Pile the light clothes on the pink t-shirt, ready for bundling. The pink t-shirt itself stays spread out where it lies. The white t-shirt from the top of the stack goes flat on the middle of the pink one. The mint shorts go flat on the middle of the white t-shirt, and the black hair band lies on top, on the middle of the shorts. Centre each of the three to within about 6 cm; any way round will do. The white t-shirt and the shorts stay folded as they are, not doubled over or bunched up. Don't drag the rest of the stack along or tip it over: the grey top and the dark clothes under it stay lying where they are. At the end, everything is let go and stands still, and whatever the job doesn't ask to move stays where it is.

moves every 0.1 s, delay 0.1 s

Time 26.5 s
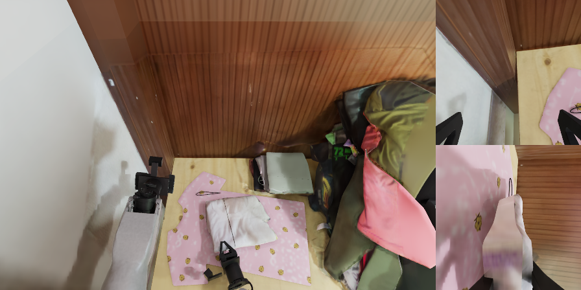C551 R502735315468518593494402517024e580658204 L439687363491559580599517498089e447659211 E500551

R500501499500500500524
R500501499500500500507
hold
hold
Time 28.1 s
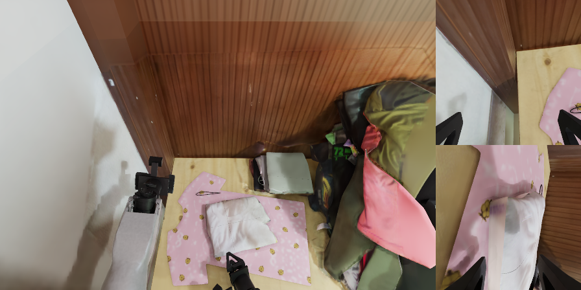C551 R509738301462542582482409538049e599654199 L439687363491559580599517498089e447659211 E500551

R521471501
R516493501
R509506499
R499502497
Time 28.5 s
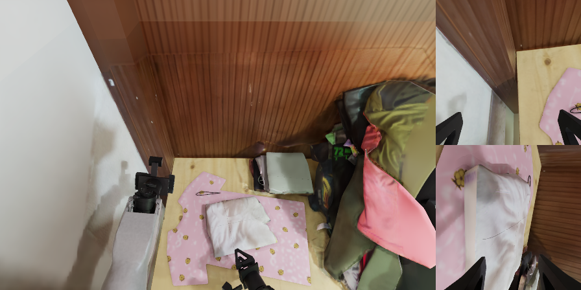C551 R516729302461540583482409536049e608650197 L439687363491559580599517498089e447659211 E500551

R498500498
R499500498
hold
hold
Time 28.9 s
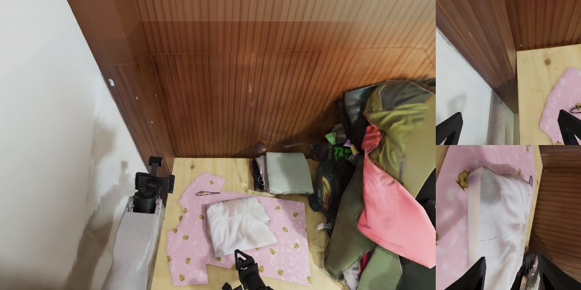C551 R516729302461541583482409536049e608650197 L439687363491559580599517498089e447659211 E500551

hold
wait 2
R514496506
R527492512
R535488516
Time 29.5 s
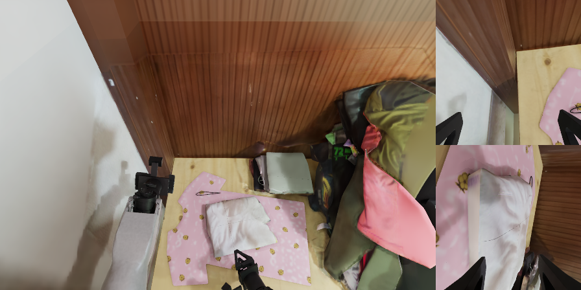C551 R516728302461541582483409537049e609650197 L439687363491559580599517498089e447659211 E500551

R530494513
R527496512
R527495513
R530492517
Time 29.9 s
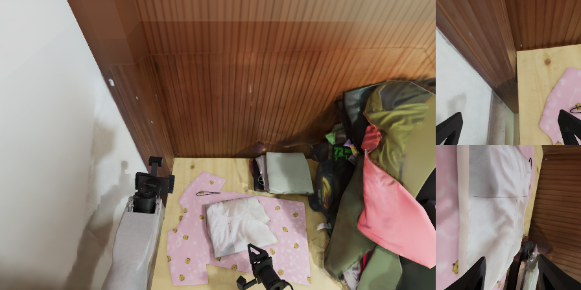C551 R528726306462542582482409537049e617646198 L439687363491559580599517498089e447659211 E500551

R534493522
R539496524
R537497525
R522498517
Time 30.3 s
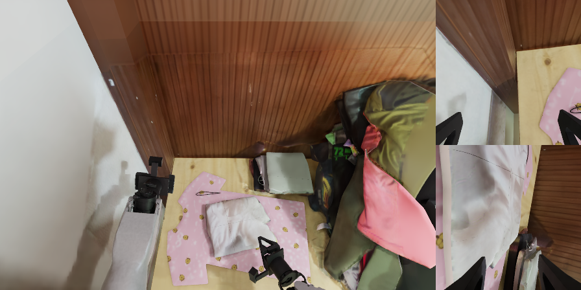C551 R540724313461541582483409538049e622643200 L439687363491559580599517498089e447659211 E500551

R522499517
R525499519
R532499524
R522496520
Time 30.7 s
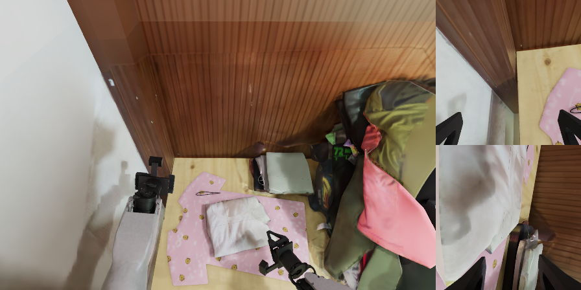C551 R548725318460542582483409538049e626641203 L439687363491559580599517498089e447659211 E500551

R526497520
R527498520
R533499523
R524498519
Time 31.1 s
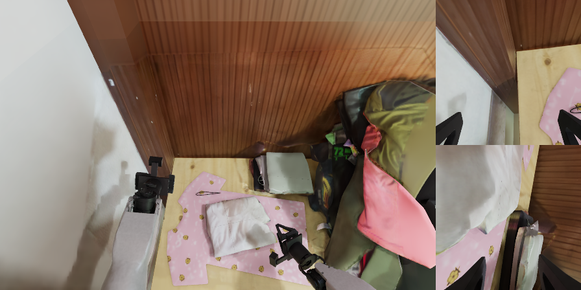C551 R558725325460542582483409538049e628640206 L439687363491559580599517498089e447659211 E500551

R525496520
R527498521
R532499524
R534498528502503500500
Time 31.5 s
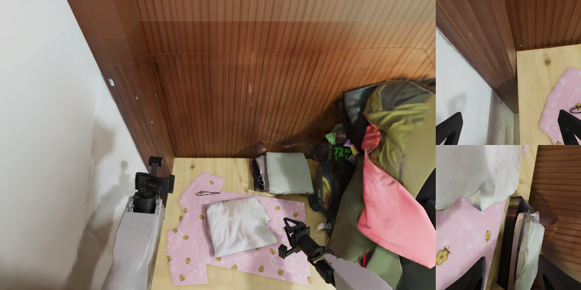C551 R567725331460542582483409538049e630638209 L439687363491559580599517498089e447659211 E500551

R535498530504506500500
R522499520503504500500
R513502516504508501500
R509503517507513502500
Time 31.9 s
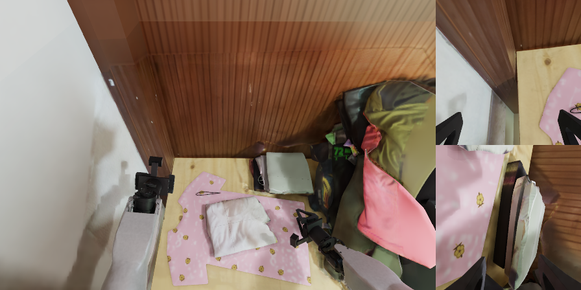C551 R581725340467539586484408536049e630639213 L439687363491559580599517498089e447659211 E500551

R507505519509516503500
R506508517508516503500
R504507510504509502500
R504504510504508501505
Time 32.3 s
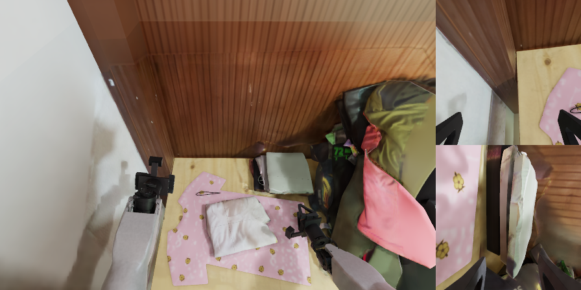C551 R584727347484529594493404528049e620645213 L439687363491559580599517498089e447659211 E500551

R506502512505509501505
R511502515506511501500
R505501510504506501500
R499500507503505501500
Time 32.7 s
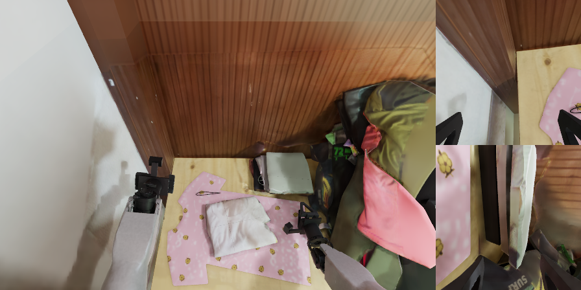C551 R588729350494523597497403523053e614648215 L439687363491559580599517498089e447659211 E500551

R503500507503505501500
R505500509503506501500
R506501510503506500500
R504499510504506500500
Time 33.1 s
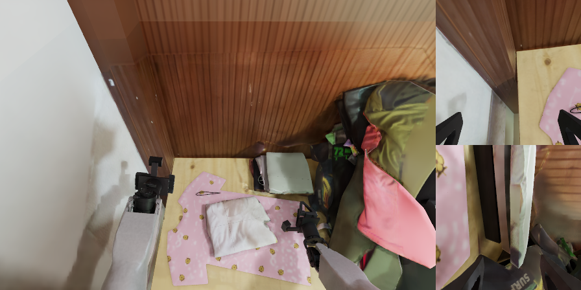C551 R588729351501520598499402520053e609650216 L439687363491559580599517498089e447659211 E500551

R503499509503505501500
R501499506502503501500
R501498503
R502498502
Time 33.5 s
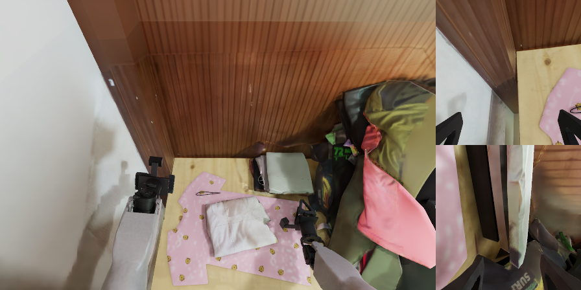C551 R589730353505517598501401517053e605652218 L439687363491559580599517498089e447659211 E500551

R503498503
R503498503
R502498502
R500498501
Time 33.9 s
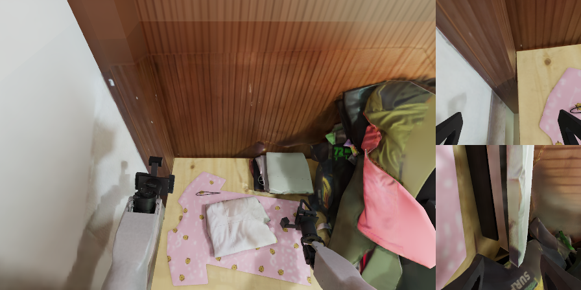C551 R589730354506517598501401516053e605652219 L439687363491559580599517498089e447659211 E500551

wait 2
R501502514
R502504528
R500502535
R496497534
